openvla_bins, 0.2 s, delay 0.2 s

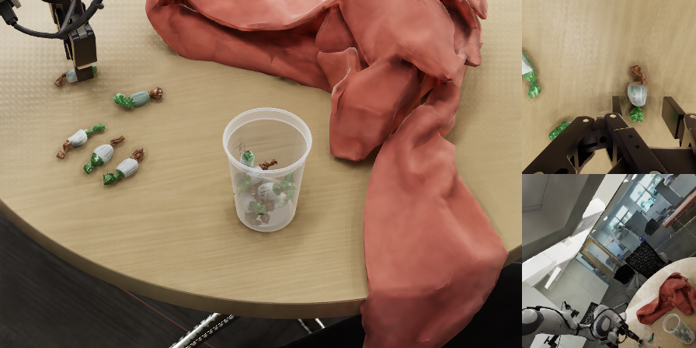R -233 -144 1115, 0 68 74, -42 -67 61, 44. Camera 768, 1 -66 -75

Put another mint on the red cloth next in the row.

128 130 130 128 128 128 127
